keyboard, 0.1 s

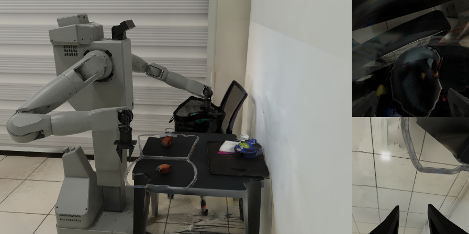R -239 695 1308, -3 98 -19, 100 4 3, 33. L 219 794 2094, -7 87 -49, -93 11 34, 83. Camera 830, 0 34 94, 100 0 0

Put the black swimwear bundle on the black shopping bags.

L> d1 f10 s2
